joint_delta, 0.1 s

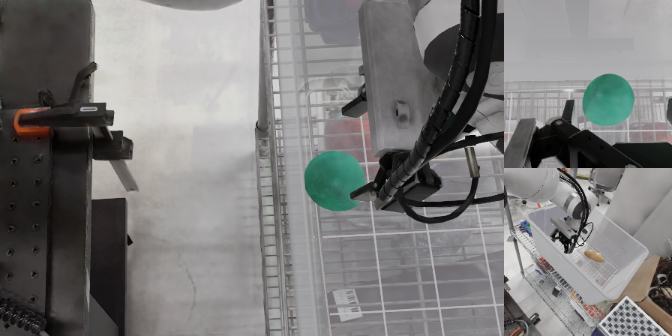R joints 5 59 1 -66 1 96 5, 616 78 93, -49 -1 -87, -3 100 1, 88. Camera 506 -221 814, 1 37 -93, 100 -3 0

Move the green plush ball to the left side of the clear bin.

R499522497489499521498500
